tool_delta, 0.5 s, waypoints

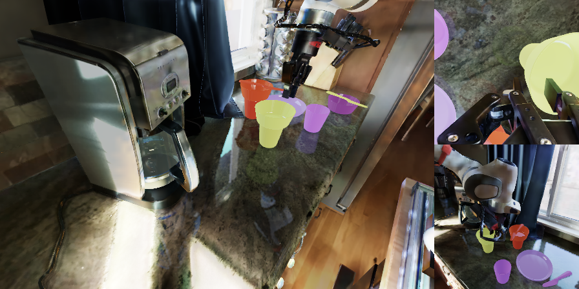R 226 268 609, -17 97 -18, -72 -24 -65, 33. Camera 428, 1 61 79, 100 -1 0

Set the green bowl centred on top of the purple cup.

R500501537500497499499
